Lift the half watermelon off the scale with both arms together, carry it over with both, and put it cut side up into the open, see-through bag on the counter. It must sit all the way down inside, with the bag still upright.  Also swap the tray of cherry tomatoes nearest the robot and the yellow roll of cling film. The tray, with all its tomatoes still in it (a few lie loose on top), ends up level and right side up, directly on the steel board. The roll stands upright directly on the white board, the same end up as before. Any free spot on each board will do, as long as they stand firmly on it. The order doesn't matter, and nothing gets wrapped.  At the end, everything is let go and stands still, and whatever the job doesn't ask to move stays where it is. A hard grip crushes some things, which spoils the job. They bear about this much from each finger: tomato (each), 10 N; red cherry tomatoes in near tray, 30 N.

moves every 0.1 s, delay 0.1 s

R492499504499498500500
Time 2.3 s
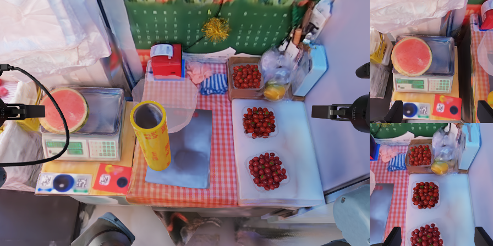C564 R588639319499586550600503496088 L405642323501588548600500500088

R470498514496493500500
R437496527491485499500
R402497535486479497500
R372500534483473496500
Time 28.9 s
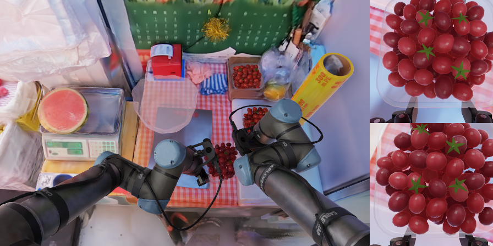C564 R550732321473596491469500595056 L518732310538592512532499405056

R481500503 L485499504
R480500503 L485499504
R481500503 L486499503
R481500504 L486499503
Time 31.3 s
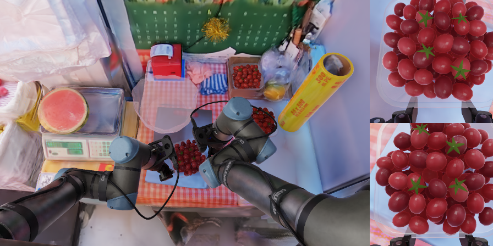C564 R519740327473596491469500595056 L488740316538591512532499405056

R495506501 L499507501
R496504500 L501505500
R497504500 L501504500
R498502500 L500502499
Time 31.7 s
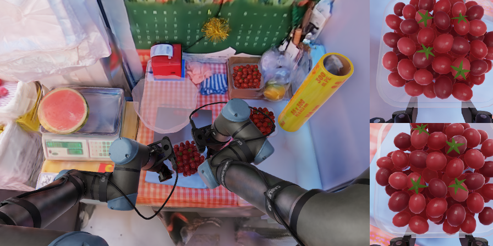C564 R518742327473596491469500595056 L487742317539591512532499405056

R500500501 L499501499
R501499501 L498500499
R503499502 L497500499
R507497503500500500512 L493498497500500500512
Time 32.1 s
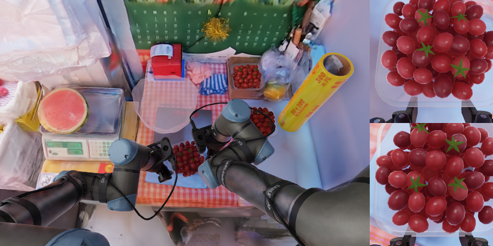C564 R519743327472596491469500595056 L487743316539591512532499405056

R511495505500500500512 L489496496500500500512
R512491505500500500511 L488492496501500500512
R510488505 L489489497
R506484504 L493486497
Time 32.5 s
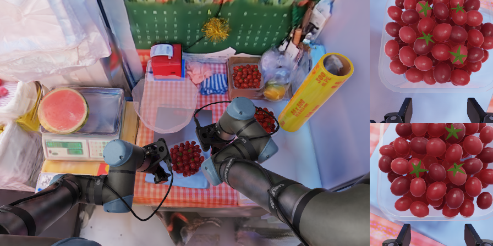C564 R522741328473596490469501595068 L483741315539591513532500405068

R503483503 L495484498
R501482502 L498484499
R501482501 L498483501
R500481502 L499483501
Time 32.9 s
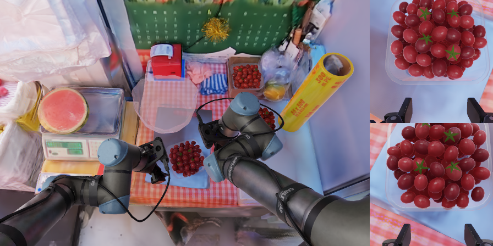C564 R524736329473596490469501595068 L482736314539591513532500405068

R500482502 L498482501
R499482501 L497483501
R498482500 L496483501
R495483499501498501500 L495484501500501501500
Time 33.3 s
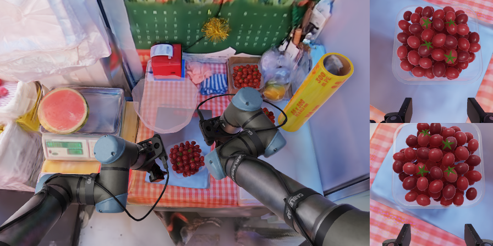C564 R524730329473596490469501595068 L481730314539591513532500405068

R492484498502497501500 L493485501501502501500
R490485497505491501500 L491487501503508503500
R490485497507486500500 L489488501506513504500
R490486497509482500500 L489488501507517506500
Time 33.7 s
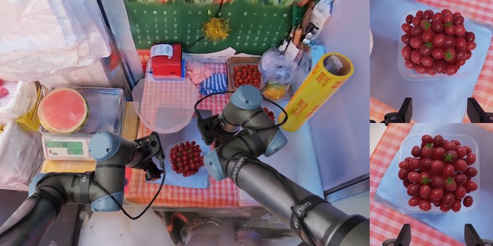C564 R522724328473596492463497593068 L479725314538592513526502403068

R489487496508483500500 L488488501507516505500
R488487496508484500500 L489488501506516505500
R488487496508484500500 L488489500506515505500
R489487496508484500500 L489489501506516506500
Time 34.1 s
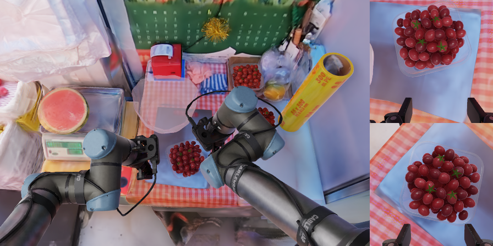C564 R518720327474597495444489582068 L475721314535593513505512401068

R489488496508484501500 L488489501506516505500
R489488496508484501500 L489489501506516505500
R489488496509484501500 L488489500507515505500
R489487496509484500500 L489489501507515506500
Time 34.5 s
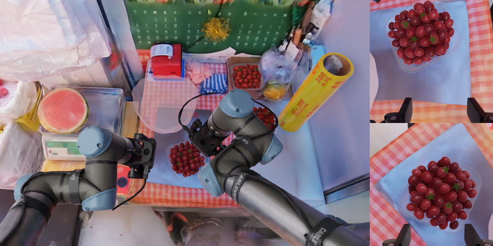C564 R514716325475597500429482568068 L471718314532594513484519403068

R489487496508484500500 L488488501507516505500
R488487496508484500500 L488489501506516505500
R488487495508484500500 L488488501506516505500
R488487496508484501500 L489489501506515505500
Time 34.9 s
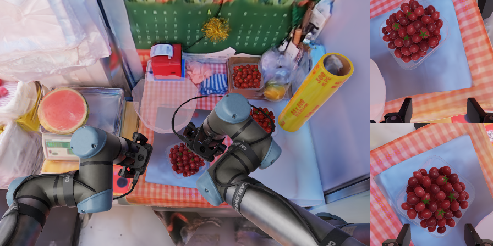C564 R510712324475597504417476550068 L467714314529595515464525410068

R489487496508484501500 L489489501506515505500
R489488496508484501500 L488489501507515505500
R488487495508484500500 L488489500506516506500
R488487495508484500500 L488488500507516506500
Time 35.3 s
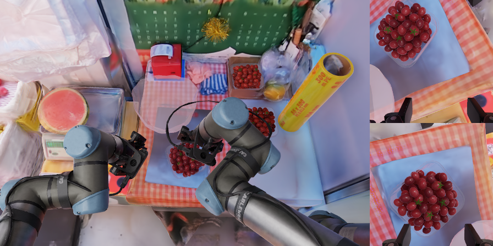C564 R506708322473596508409472530068 L463710315526595517446529421068

R488487496508484500500 L489489500506516505500
R489487496509484501500 L489489501506516505500
R489488496508484500500 L489490500506516505500
R489487495508484500500 L489488501506516505500
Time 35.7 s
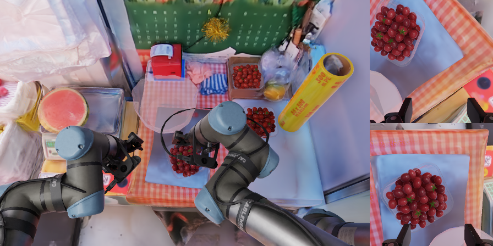C564 R502704321471595512405470509068 L459706315524595520430531436068

R488487496508484500500 L488488501507515505500
R488486496508484501500 L489489500506515505500
R488487496508484501500 L488489500507515505500
R489488496507485501500 L490491500505514505500
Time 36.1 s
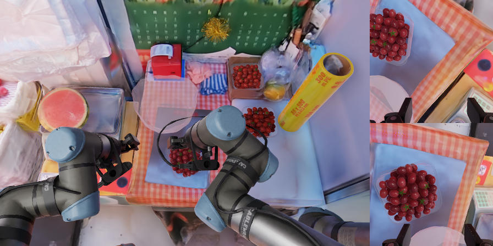C564 R498700319469594515405471487068 L455702315522595523417531454068

R490489497507486500500 L491491501505513504500
R495493498504492500500 L495494501503508502500
R497496499502497500500 L497497500502503501500
R499498500
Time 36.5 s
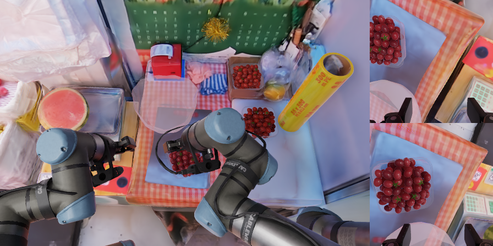C564 R495697318467593517408472472068 L452700315522594525410530468068

hold
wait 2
L497499504
L488499515500501500500
L474498532500502501500
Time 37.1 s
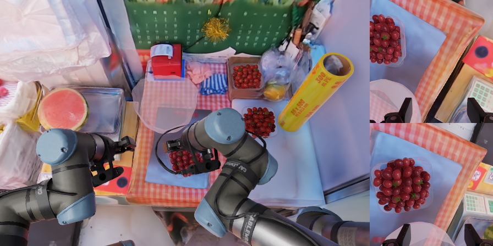C564 R495697318466593517408472472068 L452700316522594525410529467068

L458499548
L442502560500502501500
L426508567500503501500
L412516569501504501500
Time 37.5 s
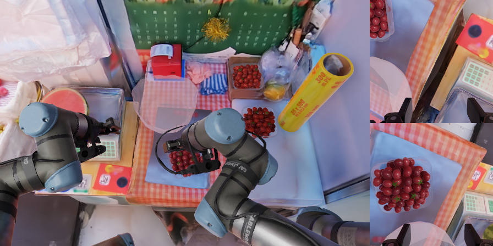C564 R495697318466593517408472472068 L436700334521594525409528470068

L401525566501504501500
L393534560501503501500
L389541551501503501500
L391546539502503501500
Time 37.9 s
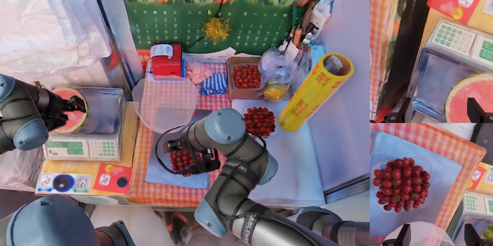C564 R495697318466593517408472472068 L401709358521595525407527474068

L400547527502503500500
L415544517502502500500
L434536510
L459524505501501500500
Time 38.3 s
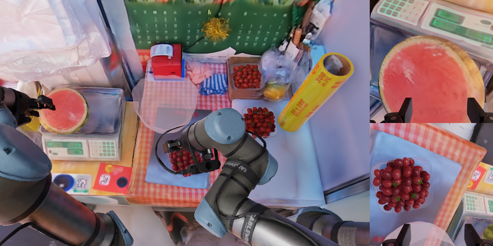C564 R495697318466593517408472472068 L367726368522594526406528478068

L481511502
L495503501
hold
hold
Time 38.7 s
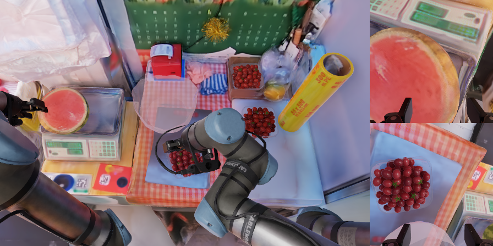C564 R495696318466593517408472472068 L360730369522594527406528479068

hold
R497499502
R489496508501499500500
R476493516
R462491525501497500500
R449490532501497500500
R439492538501496500500
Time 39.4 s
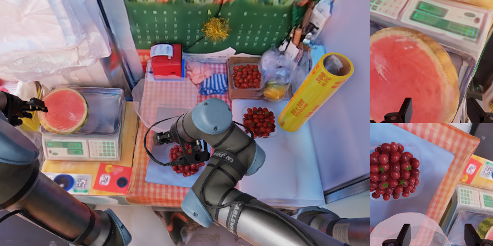C564 R486693325466592518409472470068 L360730369522594527406528479068

R430496544502496499500
R423502548502496499500
R418508550502495499500
R416516551502495500500
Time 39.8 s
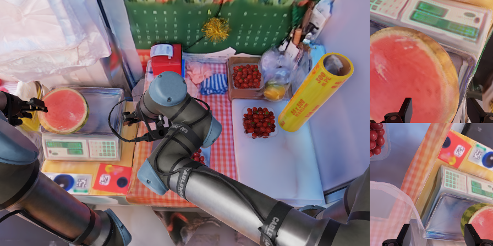C564 R460691342465592519411473464068 L360730369522594527406528479068

R415524550502495500500
R416532548502495500500
R419539546502495499500
R425544542502495499500
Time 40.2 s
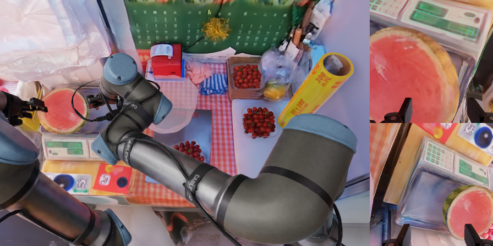C564 R430699361463591519413474458068 L360730369522594527406528479068

R433549537502495499500
R441550531501496499500
R450549526501496499500
R458546520501497499500
